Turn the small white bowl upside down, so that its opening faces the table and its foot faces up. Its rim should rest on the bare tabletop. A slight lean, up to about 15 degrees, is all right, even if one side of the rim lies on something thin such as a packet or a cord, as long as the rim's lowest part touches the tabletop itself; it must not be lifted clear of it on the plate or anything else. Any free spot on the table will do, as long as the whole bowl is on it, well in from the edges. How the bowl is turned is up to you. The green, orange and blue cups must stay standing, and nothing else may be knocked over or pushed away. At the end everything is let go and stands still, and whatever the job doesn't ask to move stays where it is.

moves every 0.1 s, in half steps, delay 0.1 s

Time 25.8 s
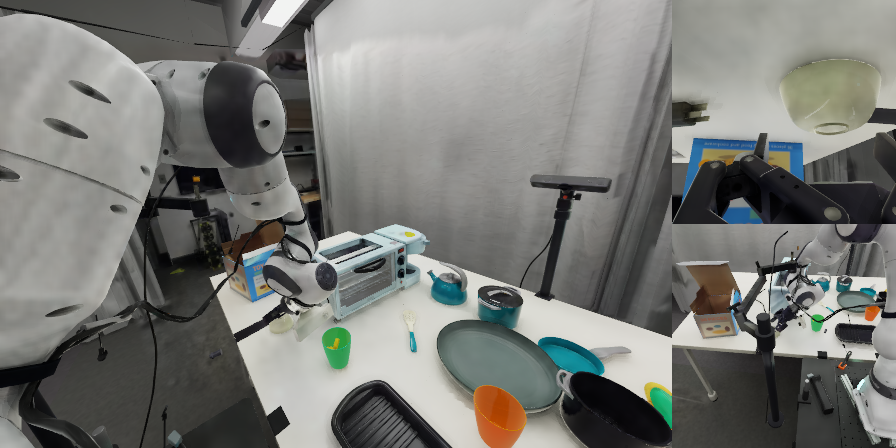C516 R439620416443564552433501426089e459482321

R539398446
R524440457
R508478471
R497498483
R497504492
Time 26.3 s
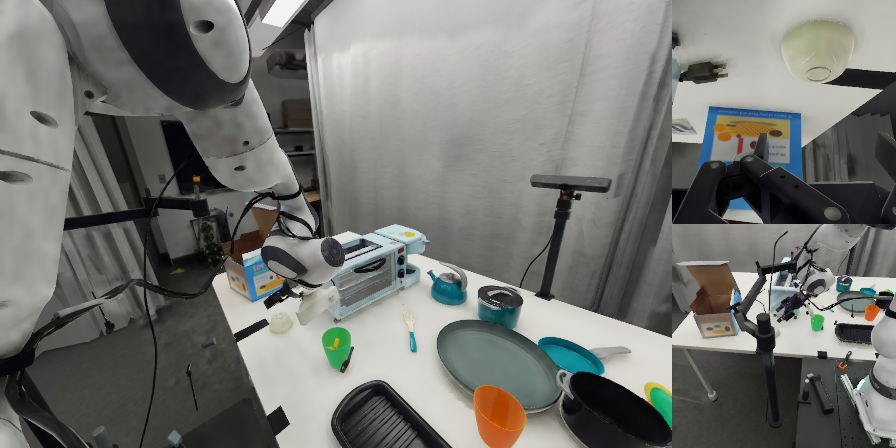C516 R444605409444564552433502426089e456470309

hold
R504500504
R503500506
R502500507
R500500506
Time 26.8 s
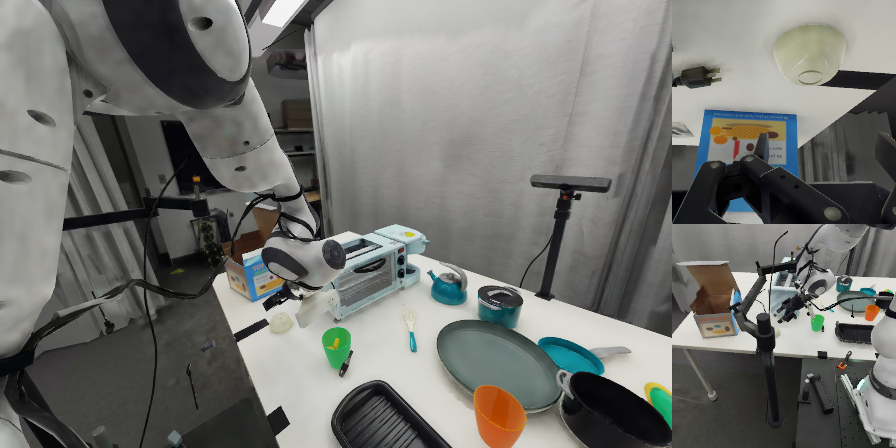C516 R444605408443564551433500426089e457470309

R500500506
R500500506
R500500506
R500500506
R499502504
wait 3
R501504501
hold
hold
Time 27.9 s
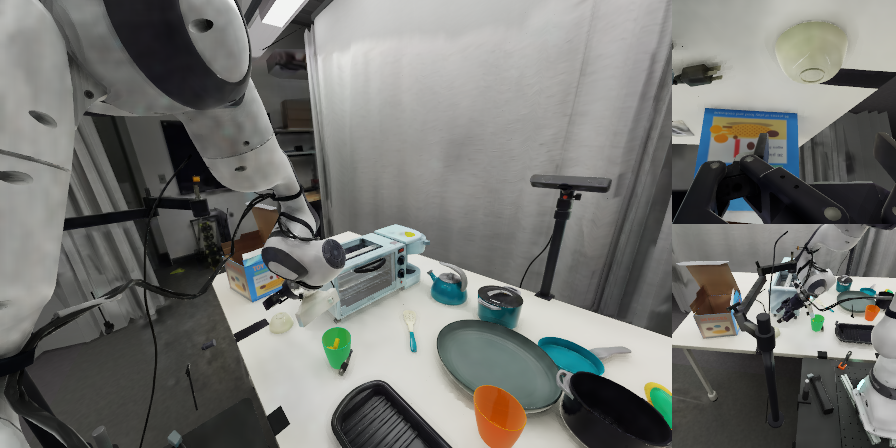C516 R444605409443564552433500426089e456470309

hold
hold
hold
hold
hold
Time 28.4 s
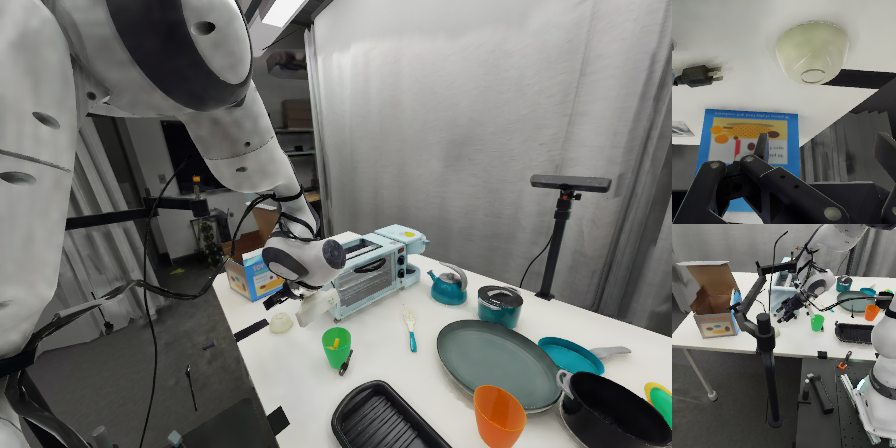C516 R444605409443564552433500426089e457471309

hold
hold
hold
hold
hold
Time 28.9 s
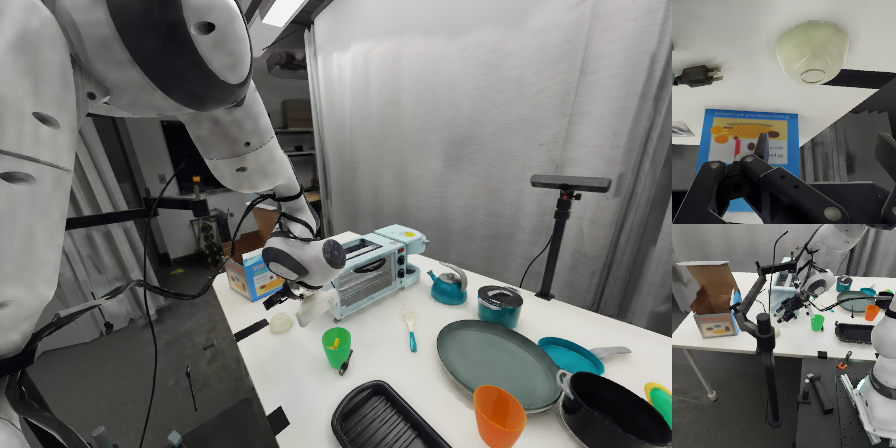C516 R444605409443564552433500426089e457471309

hold
hold
hold
hold
hold
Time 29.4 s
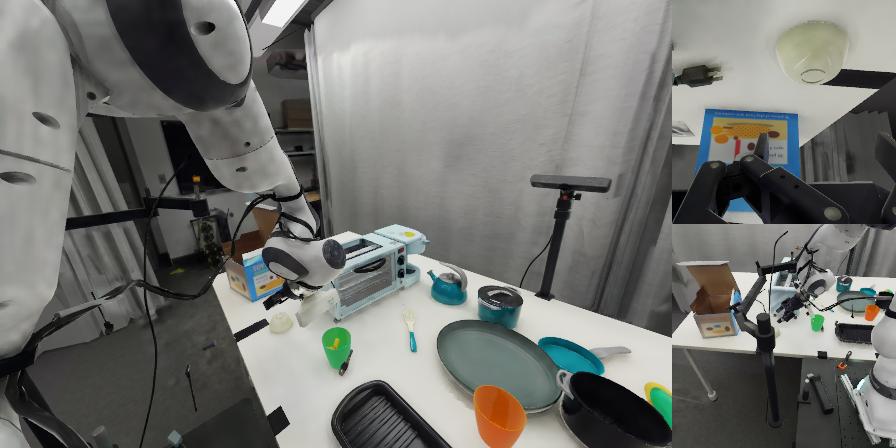C516 R444605409443564552433500426089e457471309

done
